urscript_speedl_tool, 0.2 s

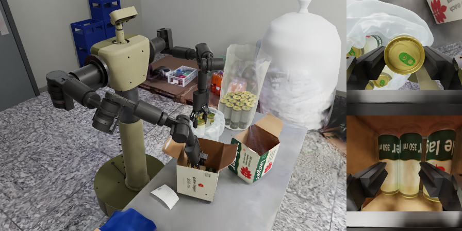R 132 880 821, 28 95 13, -27 21 -94, 54. L 144 780 1059, 1 100 -2, -80 -1 -60, 54. Camera 982, 0 56 83, 100 0 0

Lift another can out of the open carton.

speedl(in_tool([-0.013, 0.008, 0.060, 0.07, -0.01, 0.00]), a=5) # right
rq_move(71) # right
speedl(in_tool([0.011, 0.009, 0.047, 0.04, -0.05, 0.04]), a=5) # left
rq_move(120) # left
